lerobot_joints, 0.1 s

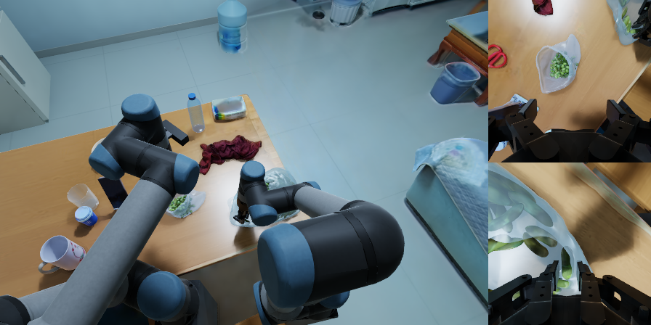R joints -169 -89 142 -136 -83 138, 282 -11 26, -13 11 -99, -77 61 17, 23. L joints -205 -116 116 -89 -89 18, 328 226 299, -2 2 -100, -68 -73 0, 85. Camera -116 11 1027, 55 -3 -84, -6 -100 0
{"right_j1.pos": -169.3, "right_j2.pos": -88.7, "right_j3.pos": 141.7, "right_j4.pos": -136.4, "right_j5.pos": -82.6, "right_j6.pos": 138.3, "right_grip.pos": 27, "left_j1.pos": -205.1, "left_j2.pos": -116.0, "left_j3.pos": 116.3, "left_j4.pos": -88.6, "left_j5.pos": -89.4, "left_j6.pos": 17.5, "left_grip.pos": 100}

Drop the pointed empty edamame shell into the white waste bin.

{"right_j1.pos": -169.3, "right_j2.pos": -88.7, "right_j3.pos": 141.7, "right_j4.pos": -136.4, "right_j5.pos": -82.6, "right_j6.pos": 138.3, "right_grip.pos": 16, "left_j1.pos": -205.1, "left_j2.pos": -116.0, "left_j3.pos": 116.3, "left_j4.pos": -88.6, "left_j5.pos": -89.4, "left_j6.pos": 17.5, "left_grip.pos": 100}
